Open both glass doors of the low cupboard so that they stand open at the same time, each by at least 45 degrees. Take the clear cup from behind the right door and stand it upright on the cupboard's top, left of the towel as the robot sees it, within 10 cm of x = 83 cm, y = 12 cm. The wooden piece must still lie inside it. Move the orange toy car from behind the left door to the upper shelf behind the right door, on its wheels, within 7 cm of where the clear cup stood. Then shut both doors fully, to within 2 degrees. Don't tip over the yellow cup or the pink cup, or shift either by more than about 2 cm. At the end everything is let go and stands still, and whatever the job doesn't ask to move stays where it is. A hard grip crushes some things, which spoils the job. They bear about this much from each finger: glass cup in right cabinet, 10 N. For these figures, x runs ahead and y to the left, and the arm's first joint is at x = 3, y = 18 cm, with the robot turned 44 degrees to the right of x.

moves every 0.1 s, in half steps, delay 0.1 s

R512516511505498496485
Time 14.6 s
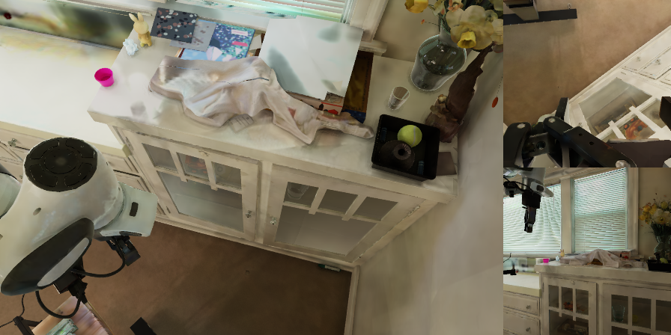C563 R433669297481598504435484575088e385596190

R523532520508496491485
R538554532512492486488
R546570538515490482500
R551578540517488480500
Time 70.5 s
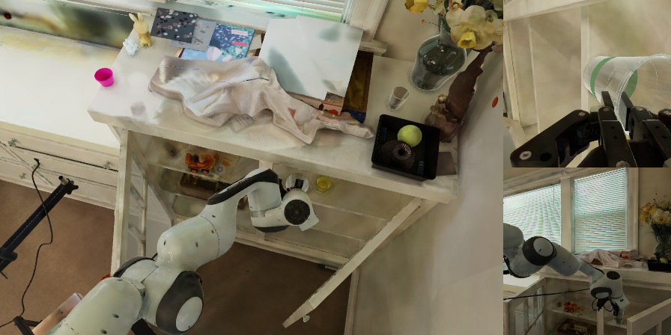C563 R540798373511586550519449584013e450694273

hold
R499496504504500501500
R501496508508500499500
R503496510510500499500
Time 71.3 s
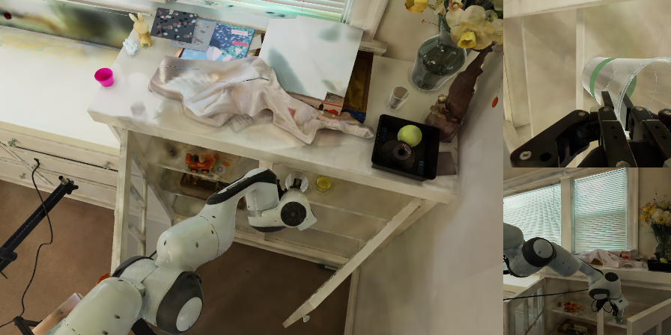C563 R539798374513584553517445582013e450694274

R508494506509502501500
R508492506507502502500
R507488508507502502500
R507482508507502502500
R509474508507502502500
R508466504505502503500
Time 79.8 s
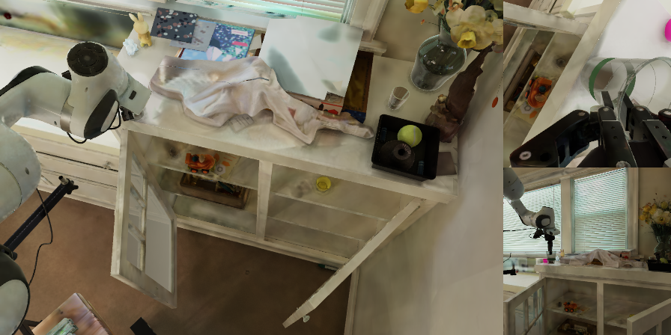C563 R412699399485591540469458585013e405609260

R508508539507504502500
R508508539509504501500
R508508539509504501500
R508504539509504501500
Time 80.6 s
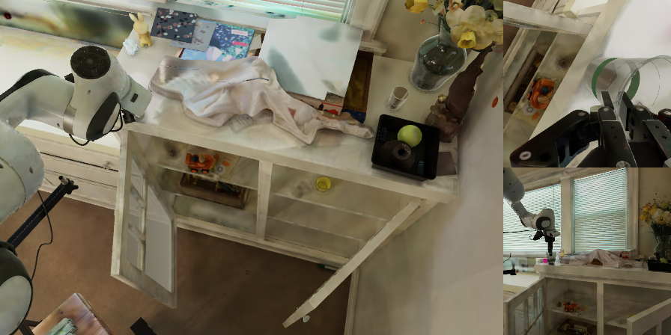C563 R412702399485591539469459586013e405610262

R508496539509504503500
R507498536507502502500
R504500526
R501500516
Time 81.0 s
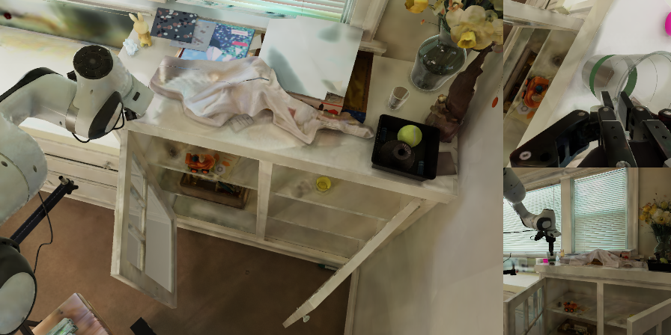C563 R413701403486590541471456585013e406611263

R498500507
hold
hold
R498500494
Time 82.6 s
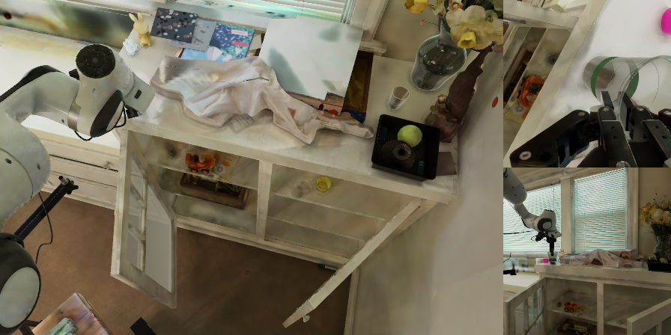C563 R413702405485589542471455584013e406612264

R499496496
R499496496500500500540
R499496496500500500540
R499498498500500500538
R499498498500500500528
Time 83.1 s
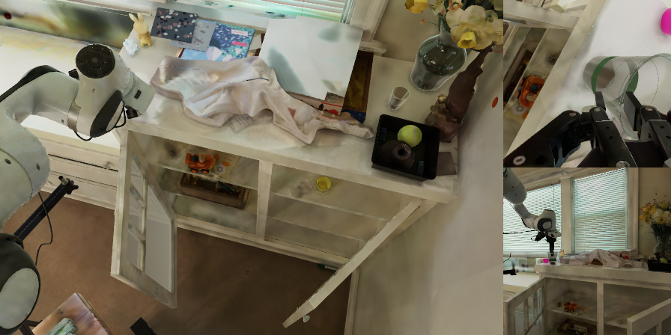C563 R413701404485589542471455584031e406612264

R500500500500500500519
R500500500500500500510
hold
hold
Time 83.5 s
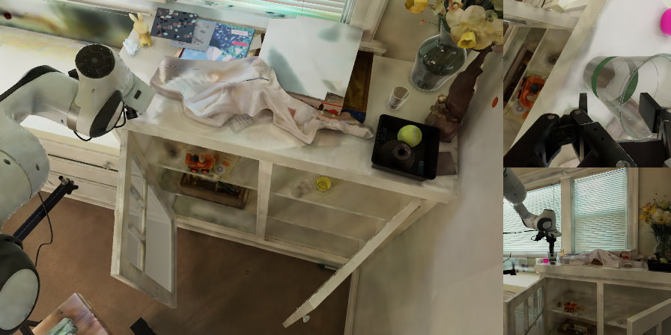C563 R413701404485589542471455584055e406611263

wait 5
R502484493
R506468486
R510450474
R514436460
R526448437504492494500
R538464416508486491500
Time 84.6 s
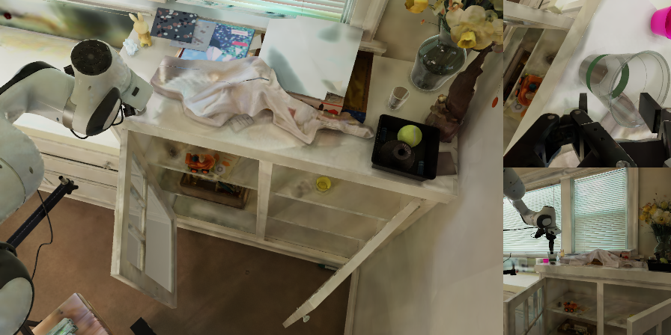C563 R414694402484588544471453583055e406608260

R542482409509484489500
R547498405513482488500
R545506404517480488500
R544510402519478488500
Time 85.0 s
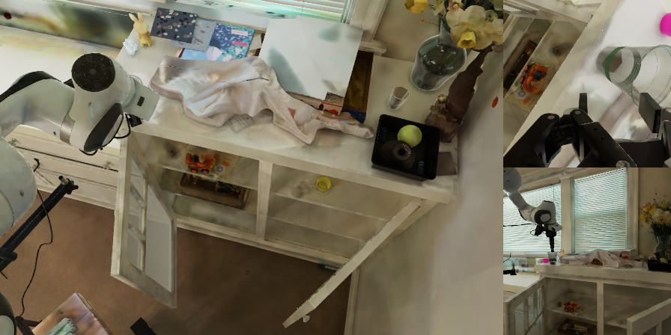C563 R420691391485587547461451578055e408602250

R533506420515484489500
R534514424517482486500
R534520428520478483500
R536526434522476483500
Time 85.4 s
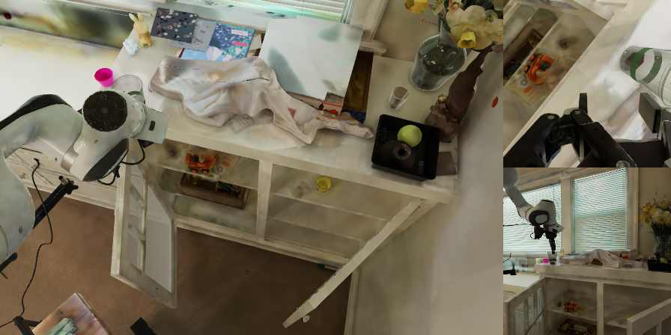C563 R425693381485585551453449572055e409598242

R538544442521476481500
R539558452522474478500
R535556466521476479500
R533566479520476477500
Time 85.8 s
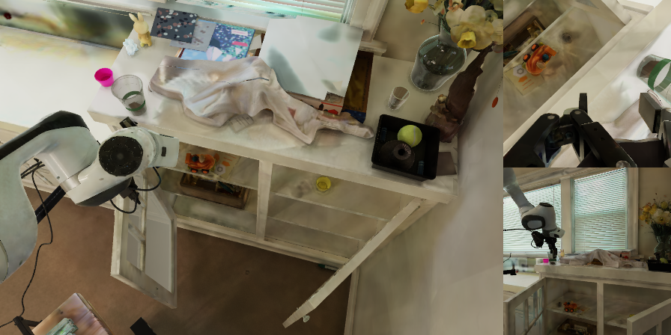C563 R430701370483580558439445557055e409596237

R533574492519476475500
R534580502519476475500
R536592507517476474500
R540596513517476474500
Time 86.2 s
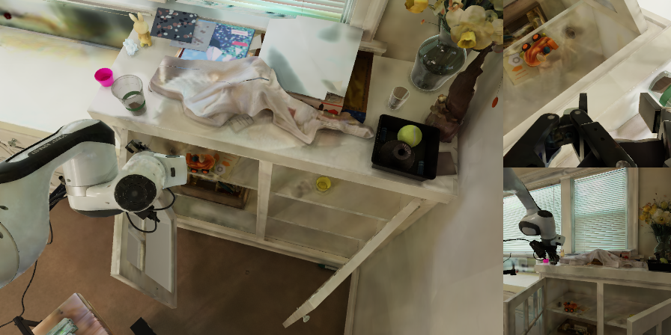C563 R433711365483575564427447543055e410597240

R540594519517478474500
R540592525519476475500
R538594528520474477500
R538592528520474477500
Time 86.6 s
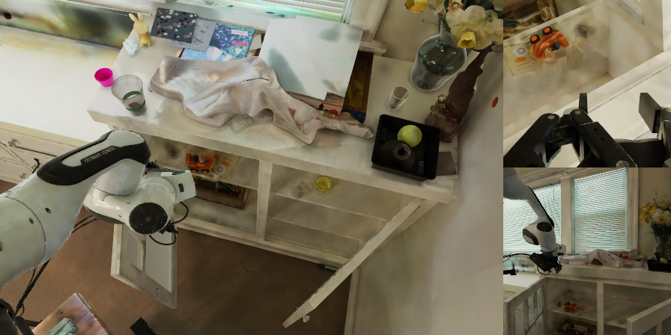C563 R436725362484572568417453530055e412601247

R543594530520476477500
R546598533522476476500
R545598536522476476500
R546602540522478476500
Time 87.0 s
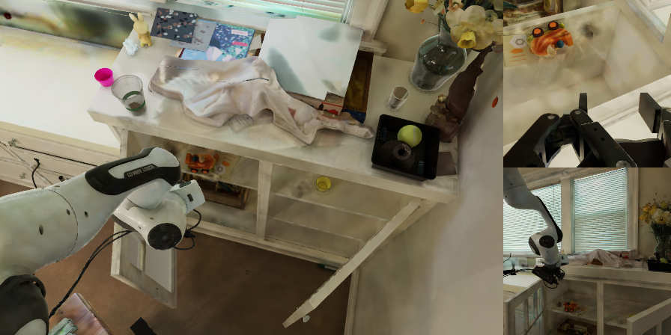C563 R439738362481567572410460514055e416606256

R546604544522478476500e541582583
R545606549522478476500e541588583
R539584544515484482500
R537584549515486482500
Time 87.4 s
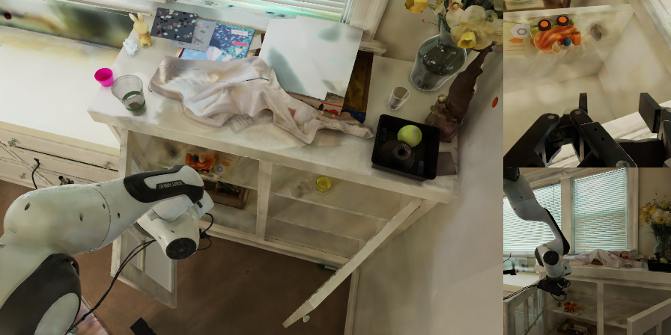C563 R443751364479561577405468499055e420615265

R534586554517486482500
R534592561519484479500
R534582552515486482500
R537588555516488484500
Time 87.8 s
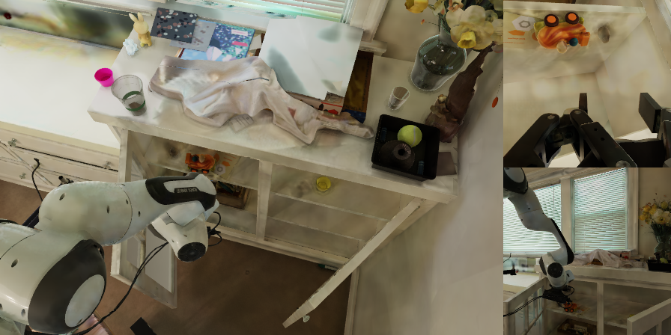C563 R445761369478556580403476490055e423624272

R537592562518488484500
R538596568519486481500
R533586559516488484500
R533588557516488484500
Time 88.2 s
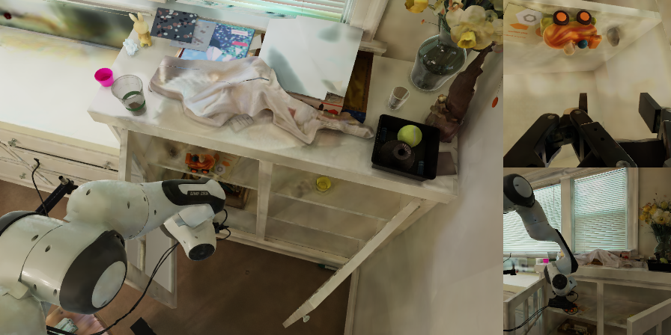C563 R448771375476551583403484482055e426634278

R530582553514490485500
R529576552515490487500e498604540
R527570546513490488500e493598536
R523562539509492489500
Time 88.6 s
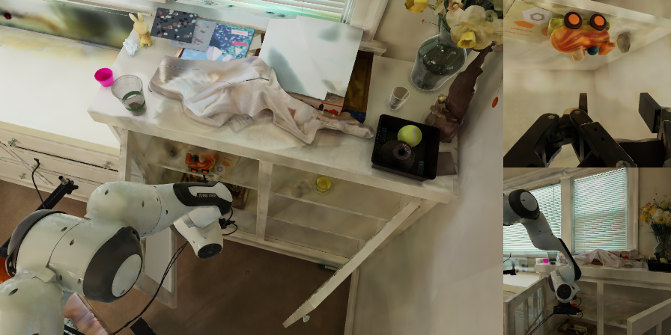C563 R450779381475547585403491477055e428645283

R515556535507492489500
R508548533506492492500
R507542529506492492500
R508540525506494492500e475560521
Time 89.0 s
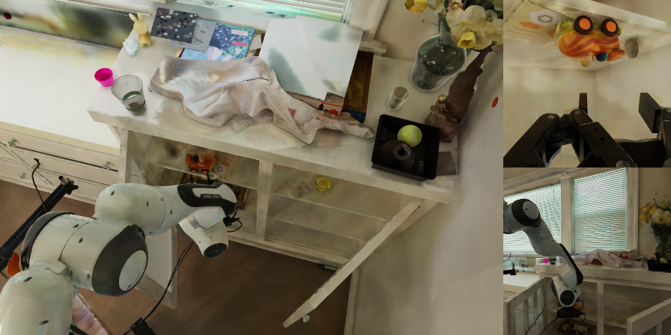C563 R452784384475544586404495474055e428653285

R509540522504494492500e471560520
R506542519504494492500
R502540518503494495500
R501534516501494497500
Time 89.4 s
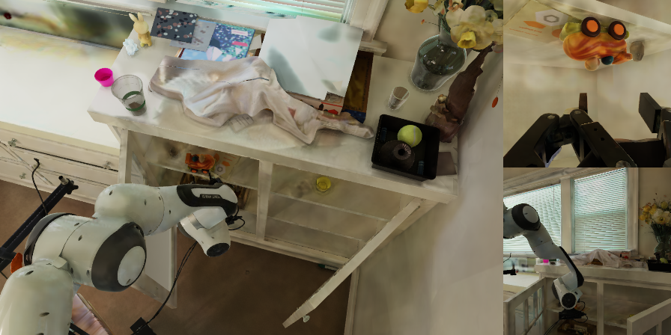C563 R453787386475543587404498473055e426657287

R502528512e485540511
R503524510e486532509
R501520508
R499520509
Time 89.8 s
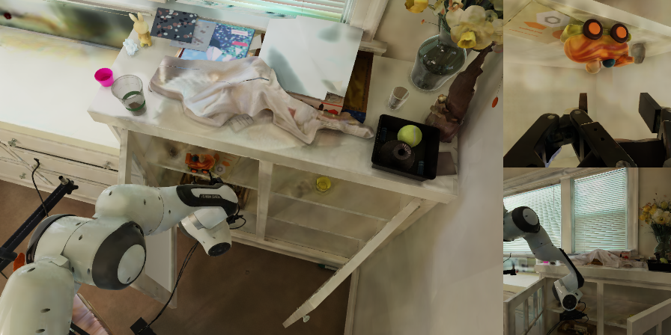C563 R454788387474542587404500472055e425660288

R498520507
R498518507
R499516504
R501510502
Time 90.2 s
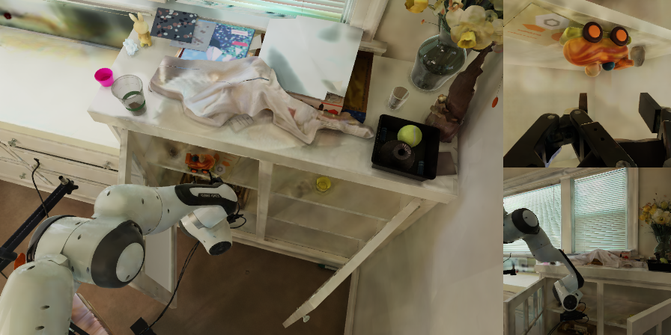C563 R453790388473543586404500470055e424662288

hold
hold
R502494499
R502494499
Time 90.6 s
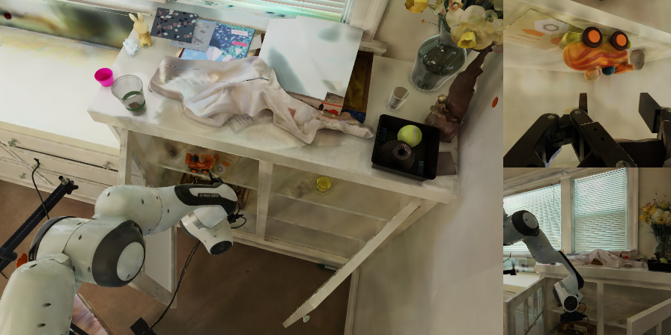C563 R454792388473543586405499470055e423664289

R499496498
R499496498
R499496498
R499496498
R499496498
R499496498
R499496498
R499496498
R499496498
R499496498
R499496498
R499496498
R499498496
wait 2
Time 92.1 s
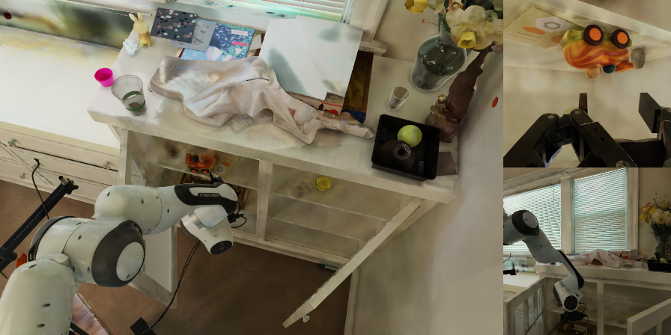C563 R454791388473543586405499470055e423663289

hold
hold
hold
hold
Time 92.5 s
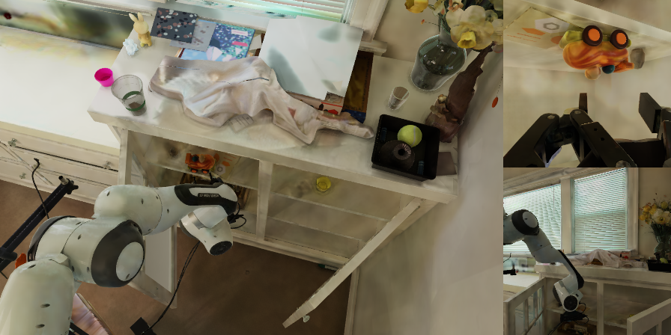C563 R453791388473543586404499470055e423663289

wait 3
R499504515501496497500
R495508529501492497500
R488514554501486497500
R483524577499478496500
R479540591497472497500
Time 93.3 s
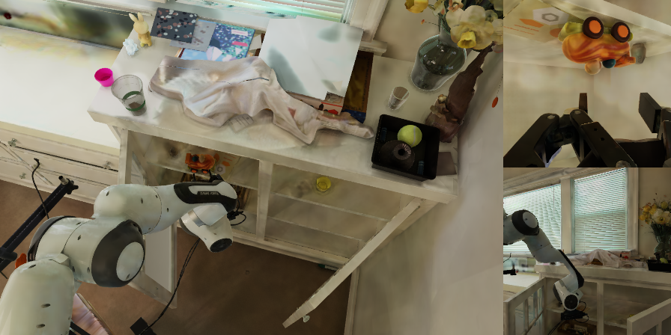C563 R453789391471541586405500468055e423664289

R477554598494470496500
R486556574492476496500
R486560568492478496500
R484558562492478496500
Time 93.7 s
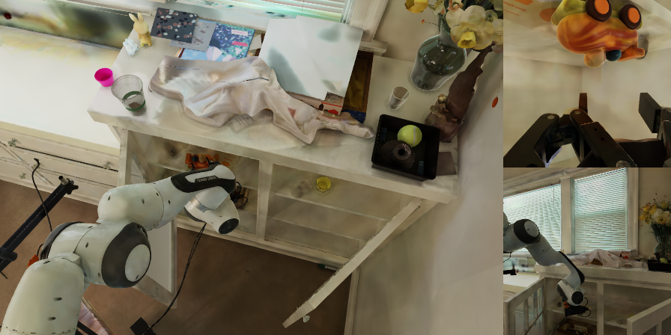C563 R450790403462541583409501459055e424674289

R483554558492480496500
R482558550494482496500
R481564538494484496500
R481562525495486497500
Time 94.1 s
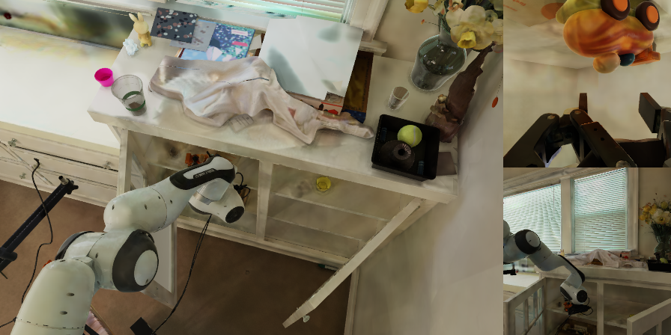C563 R450793410458541581412501453055e425685288

R480562515493488498500
R480558509493490498500
R478554505493492498500
R476552503494492496500
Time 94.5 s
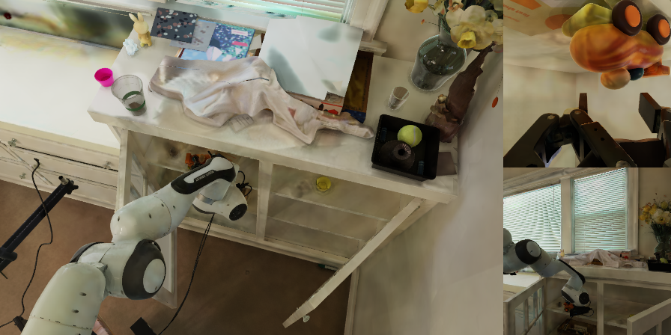C563 R451797412456541580413501451055e427695285

R473550502494492496500
R471548501492492496500
R470542499493492498500
R470536497493492498500e505554475
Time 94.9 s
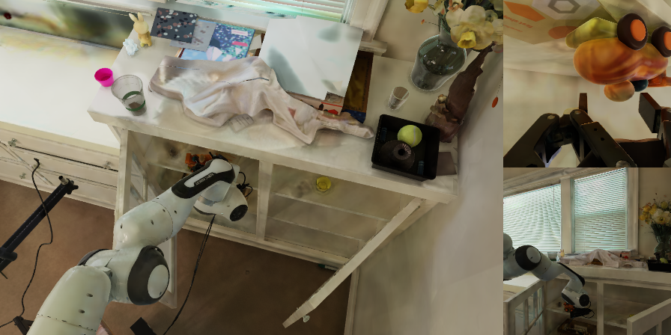C563 R451800413457541580412502452055e428700283

R470532497493492498500
R472526498495492497500
R477522499496494499500
R477524499496494499500
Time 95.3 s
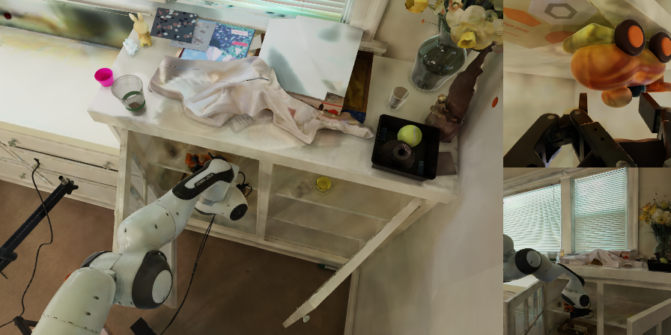C563 R450802413456542579413502450055e429703281

R477522499
R479516500
R487516498
R492516496
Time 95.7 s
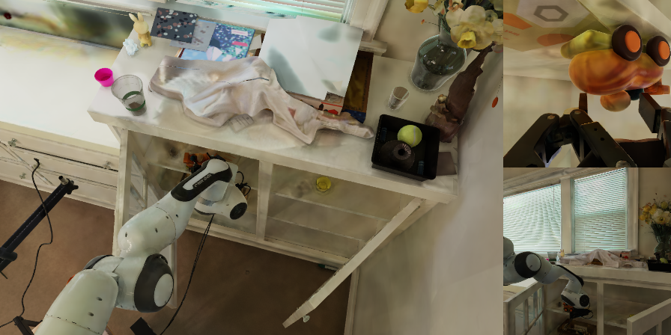C563 R448802413454542578414500449055e429706280

R496516495
R498516492
R498516492e495498504
R498516492
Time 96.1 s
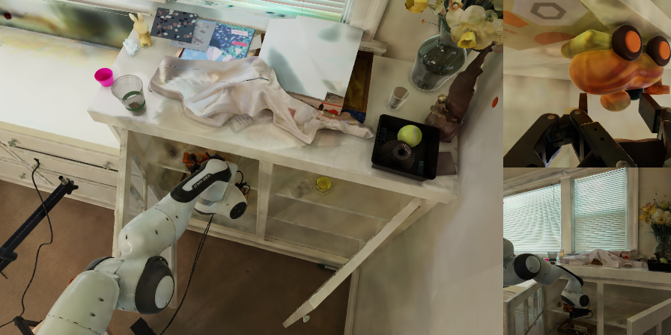C563 R448802414453542578414500448055e429707279

R498516492
R498516492
R498514492495500497500
R494514489495510497500
R493514485495520497500
R490514482495532497500
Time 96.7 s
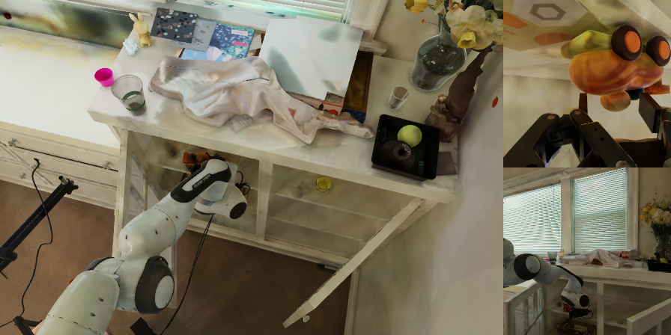C563 R448802414453542578414499449055e429707279

R484514478494536494500
R480514469494538494500
R475514462491538492500e470386543
R477514455489538493500
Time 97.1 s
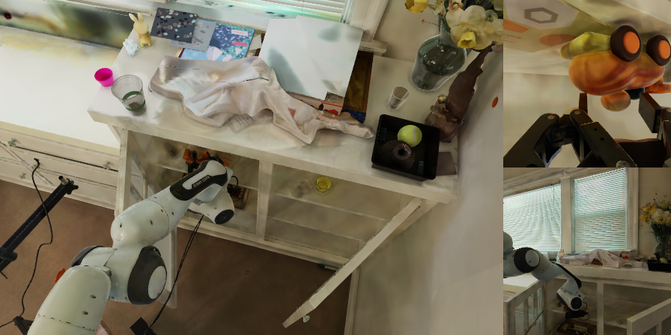C563 R448802416469540586406499466055e425699284

R478514450489538493500
R481514447490538495500
R481514447490538495500
R481514447488536495500e452432522
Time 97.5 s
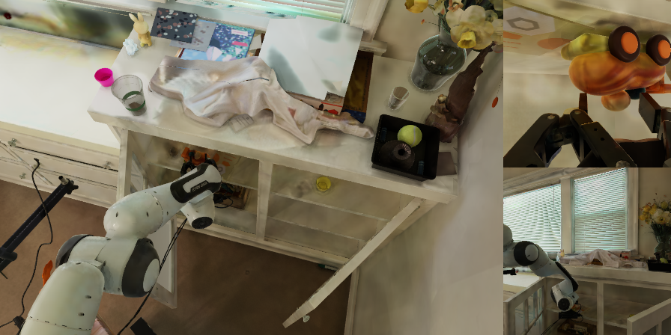C563 R446802415486539591401499486055e422691287

R484514449488534495500e442440521
R485514452488524495500
R492514454488514495500
R501514458488508495500
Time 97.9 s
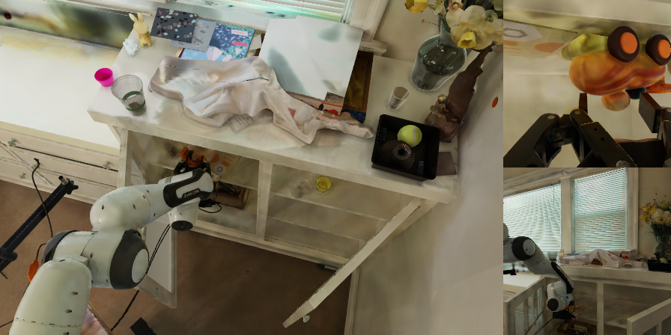C563 R443802413499540592400499500055e418687289

R512514458491508497500
R514498460491506497500
R513482462491506497500
R511466456491500497500
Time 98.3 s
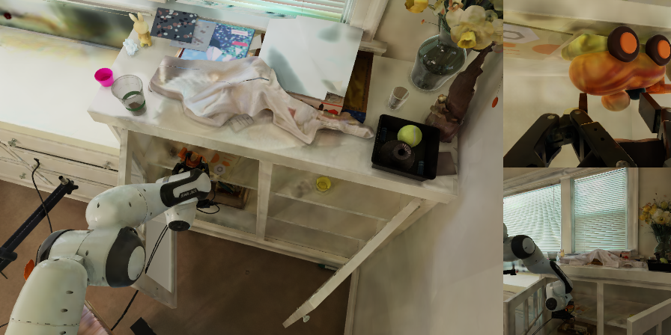C563 R443802412500541591400500500055e416685290

R511450455493492498500e476408510
R511450455495486497500e476412510
R508448460497484499500
R504450465500482500500
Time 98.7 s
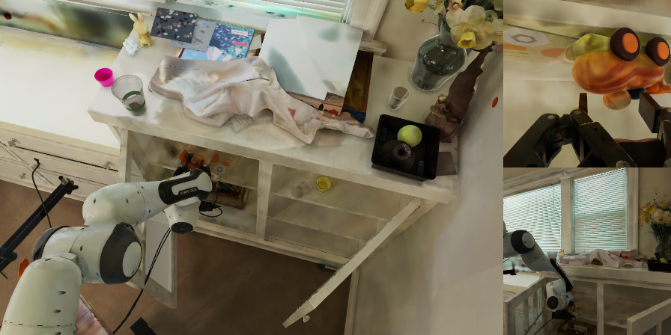C563 R444802408498544590400500498055e416681290

R500452468503482501500
R501454470503482503500
R503454478503488503500
R503454484503494503500
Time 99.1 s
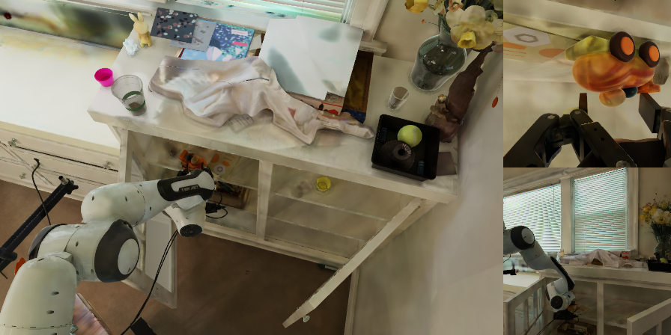C563 R444801404489546588401500488055e416677291

R503454491e486456502
R502454493e486458502
R501456496
R501458496
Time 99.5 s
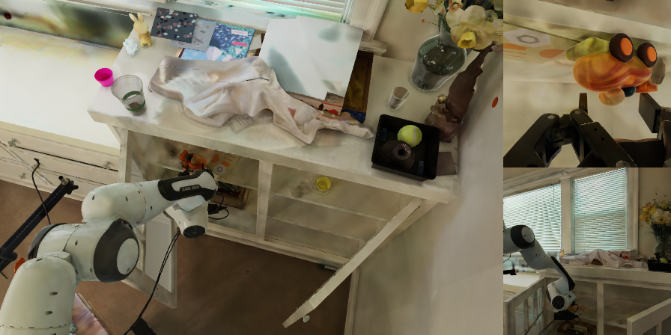C563 R445800403487546588401500486055e416676291

R502464493
R502478487
R503494482
R502508480
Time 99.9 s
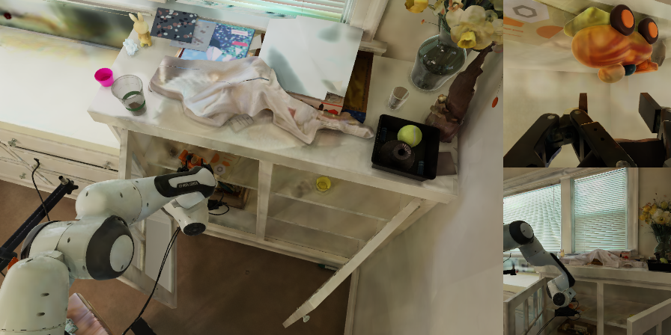C563 R444794405486543589401500485055e414672291

R503514484
R504512492
R504508501
R504502507
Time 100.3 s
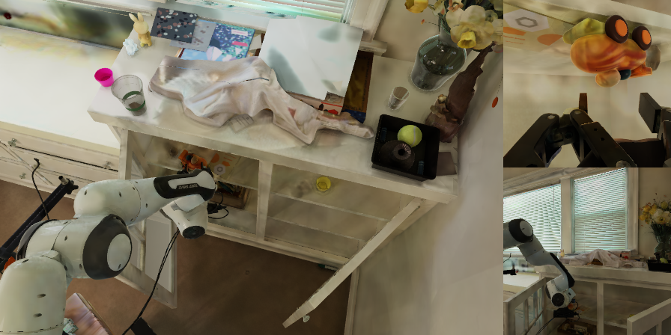C563 R444795402486545588401499486055e414670291

R503502510
R502502508
R502502508
R502502508
R502504506
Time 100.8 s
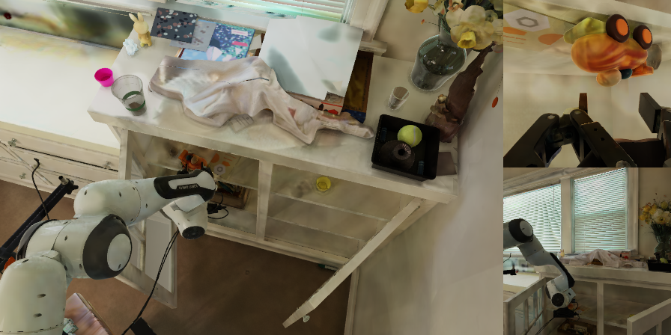C563 R444795402487544589401499486055e414670291

R501506504
R503508501
R503508501
R502506499
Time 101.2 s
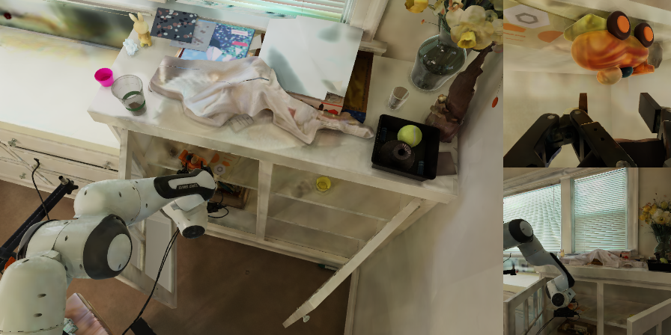C563 R444795402487544589401499486055e414671291

R503504501
hold
hold
hold
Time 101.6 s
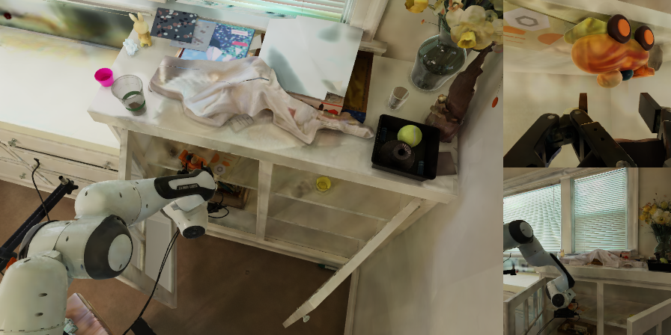C563 R444796403487544589401499485055e414671291

hold
hold
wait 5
R495500510500486500500
R494504521500474500500
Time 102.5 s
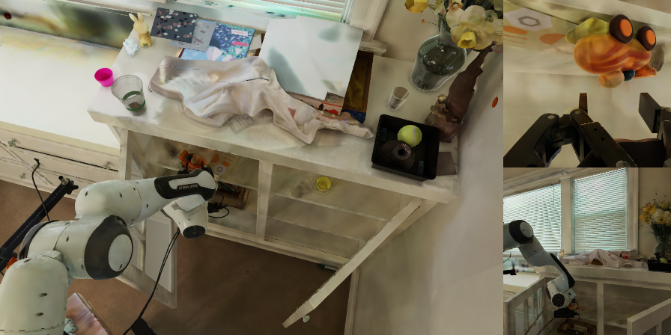C563 R445796403487544589401500486055e414672291

R491506530500460500500
R491510537501452502500
R489516539499450504500
R485522538499448504500
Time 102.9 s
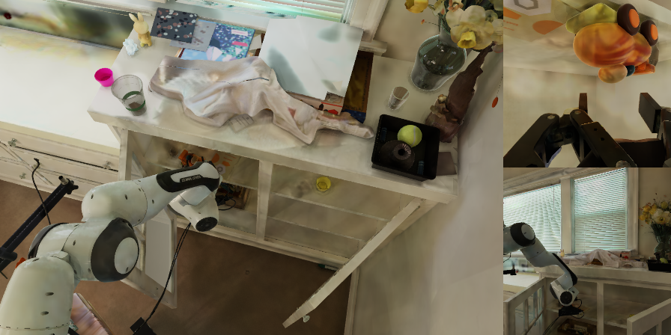C563 R445794407474544586405502470055e417676290

R481536533497454505500
R476544524497462505500
R475544514497472505500
R472544505497480505500
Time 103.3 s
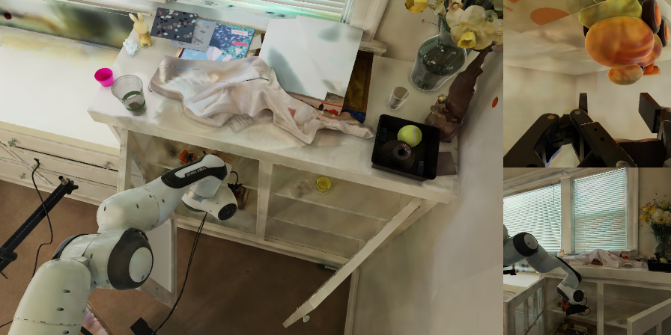C563 R446796412459544580411502454055e422688288

R475538500497484505500
R478532497496488506500
R482528495495488504500
R484528495495490504500
